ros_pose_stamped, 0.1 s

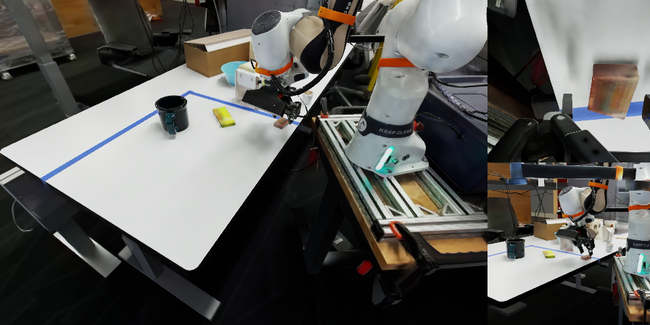R 185 228 35, 30 -28 -91, 68 74 0, 60. Camera -529 407 466, 75 -5 -66, -5 -100 1
pose: {position: {x: 0.1852, y: 0.2282, z: 0.0351}, orientation: {x: 0.354, y: 0.912, z: -0.077, w: 0.192}}
gripper: {position: 0.0603}

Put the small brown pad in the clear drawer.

pose: {position: {x: 0.1943, y: 0.2281, z: 0.0222}, orientation: {x: 0.357, y: 0.910, z: -0.080, w: 0.195}}
gripper: {position: 0.0602}
